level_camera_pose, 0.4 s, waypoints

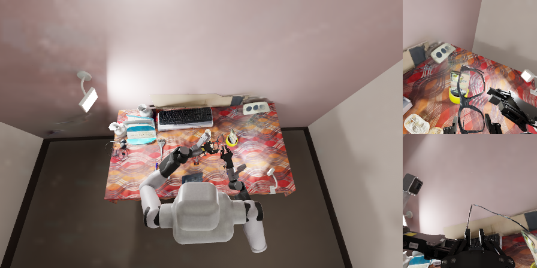R 138 1038 325, -28 -30 91, 84 38 38, 17. L 81 1070 342, 76 55 36, 51 -15 -85, 55. Camera 1300, -1 93 38, 100 1 0
R535760331472470591584538538017 L520768335576555536551485415055

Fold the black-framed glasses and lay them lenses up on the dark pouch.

R536772331453473584588492546018 L520768335576555536551485415040
